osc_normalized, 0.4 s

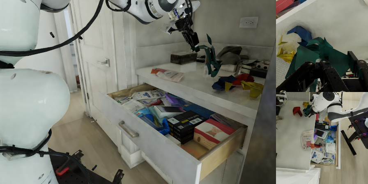R 749 -210 195, 32 -39 -86, 83 55 6, 38. Camera -122 -368 316, 81 45 -38, 48 -88 -3

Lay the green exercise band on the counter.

[0.248, -0.199, -0.030, -0.050, -0.007, 0.320, 1.00]
